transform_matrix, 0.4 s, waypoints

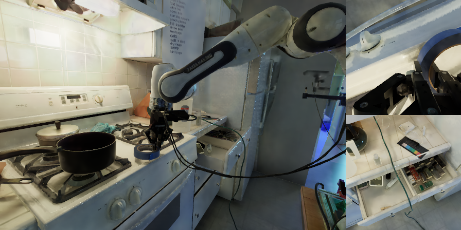R 683 133 35, 4 2 -100, 38 92 3, 17. Camera 262 658 328, 54 -81 -21, -83 -56 5
matrix: -0.924 0.380 0.045 0.683 0.381 0.924 0.017 0.133 -0.035 0.033 -0.999 0.035; gripper: 0.017

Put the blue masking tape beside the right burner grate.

matrix: -0.912 0.407 0.051 0.689 0.407 0.913 -0.021 0.131 -0.055 0.002 -0.998 0.023; gripper: 0.000
